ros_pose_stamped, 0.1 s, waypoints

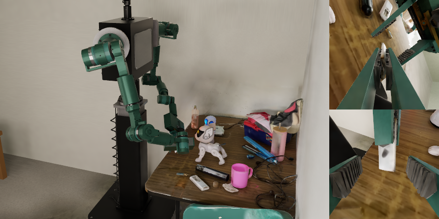R 254 -35 82, -28 71 -64, 93 37 1, 62. L 242 3 97, 30 -75 -58, -38 -66 65, 6. Base. Camera 694 -1680 936, -28 90 -34, 96 30 0
right_pose: {position: {x: 0.2535, y: -0.0354, z: 0.0818}, orientation: {x: -0.507, y: -0.752, z: -0.238, w: 0.348}}
right_gripper: {position: 0.0625}
left_pose: {position: {x: 0.2424, y: 0.0031, z: 0.0969}, orientation: {x: 0.882, y: -0.114, z: 0.224, w: 0.398}}
left_gripper: {position: 0.0062}
base: {forward: 0.0000, left: 0.0000, turn_left: 0.000}

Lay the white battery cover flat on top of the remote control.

right_pose: {position: {x: 0.2535, y: -0.0353, z: 0.0819}, orientation: {x: -0.509, y: -0.752, z: -0.235, w: 0.346}}
right_gripper: {position: 0.0618}
left_pose: {position: {x: 0.2417, y: 0.0042, z: 0.0956}, orientation: {x: 0.881, y: 0.119, z: 0.112, w: 0.445}}
left_gripper: {position: 0.0000}
base: {forward: -0.0001, left: 0.0001, turn_left: 0.000}
